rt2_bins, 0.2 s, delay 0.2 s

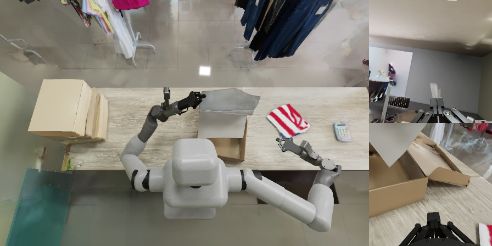R 234 -492 193, 62 72 -32, 78 -58 22, 0. L 363 -45 487, 16 -83 53, -97 -4 23, 1. Camera -38 41 1222, 34 0 -94, 0 -100 0

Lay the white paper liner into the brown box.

0 128 128 128 128 128 128 254 125 125 126 128 131 123 255
